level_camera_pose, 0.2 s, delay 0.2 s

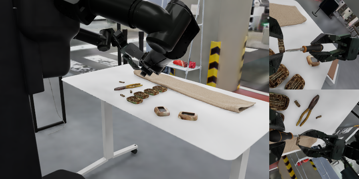R 59 339 1214, -7 37 93, 59 -73 34, 26. L 43 350 1311, 55 45 -71, -79 54 -27, 33. Camera 500, 0 35 94, 100 0 0
R515585554493537593559427534026 L511588578555545429421554473033

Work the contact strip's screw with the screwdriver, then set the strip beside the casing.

R514585554492536593552422535000 L511587577555544429421555473022
